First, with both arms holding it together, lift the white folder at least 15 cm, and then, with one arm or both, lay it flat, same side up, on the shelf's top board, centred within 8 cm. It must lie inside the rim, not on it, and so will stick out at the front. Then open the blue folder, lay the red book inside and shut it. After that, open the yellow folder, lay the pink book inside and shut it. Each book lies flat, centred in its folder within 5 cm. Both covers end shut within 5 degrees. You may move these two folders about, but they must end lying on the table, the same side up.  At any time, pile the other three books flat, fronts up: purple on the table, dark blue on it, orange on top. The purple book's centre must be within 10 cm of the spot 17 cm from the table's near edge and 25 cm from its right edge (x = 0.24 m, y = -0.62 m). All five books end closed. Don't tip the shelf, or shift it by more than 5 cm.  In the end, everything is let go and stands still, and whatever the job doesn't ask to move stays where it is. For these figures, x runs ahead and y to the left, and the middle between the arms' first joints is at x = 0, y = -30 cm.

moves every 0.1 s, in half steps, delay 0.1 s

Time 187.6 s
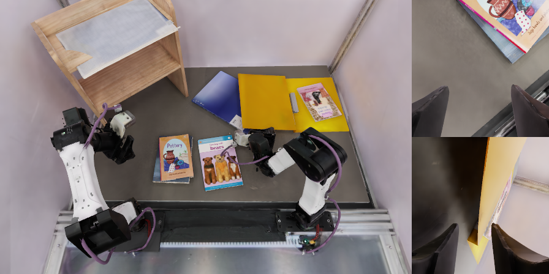C561 R561729388517540590509408539033 L427687346544577545573499431062

R510470545508514531500
R513468521506514542500
R515458514508516551500
R517448513511518556500
R519452513511520559500
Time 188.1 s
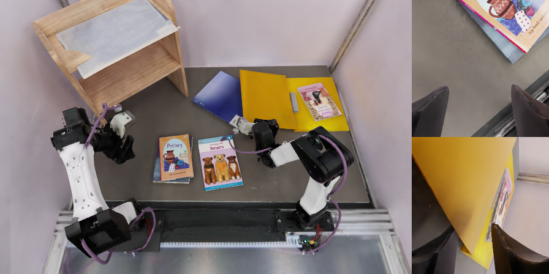C561 R564722392517538591531410532033 L427687346544577545573499431062

R523460511508520559500
R524462509506520560500
R527460510506520560500
R529460509506518560500
R531462509506518560500
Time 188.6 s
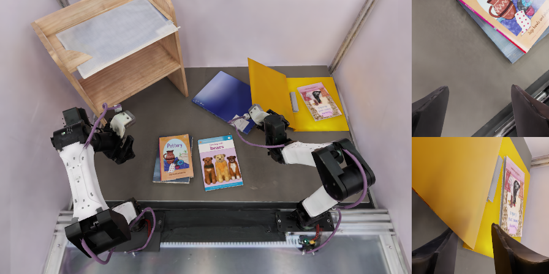C561 R569714392515538591562424521033 L427687346544577545573499431062

R531466509506518560500
R534470510505518561500
R534472510505516561500
R536474508505516561500
R536474508505516561500
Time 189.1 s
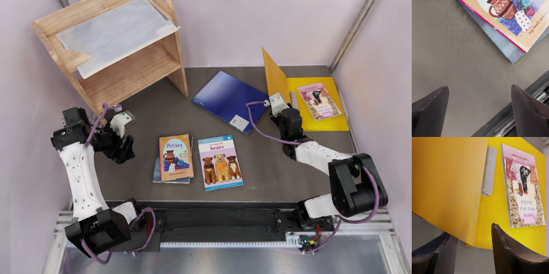C561 R577710392514538591583446510033 L427687346544577545573499431062

R534476510505514561500
R537478510505514561500
R537482510505514561500
R536484508505514561500
R536486508505514561500
